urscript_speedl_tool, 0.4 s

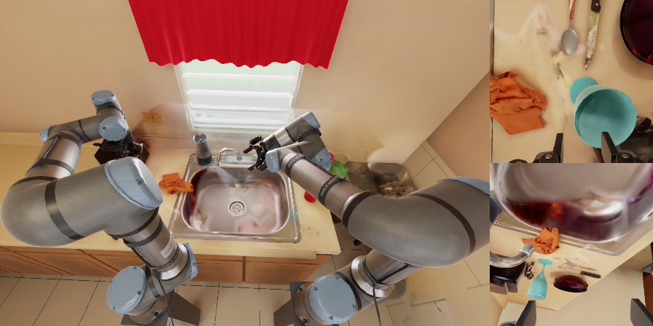R 12 624 570, -77 63 -8, 22 15 -96, 87. L -521 670 628, -10 99 0, -99 -10 -5, 39. Camera 911, 1 74 67, 100 -1 0

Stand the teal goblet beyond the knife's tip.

speedl(in_tool([0.000, 0.000, 0.000, 0.00, 0.00, 0.00]), a=5) # right
rq_move(0) # right
speedl(in_tool([0.000, 0.007, -0.065, 0.00, 0.01, 0.00]), a=5) # left
rq_move(0) # left
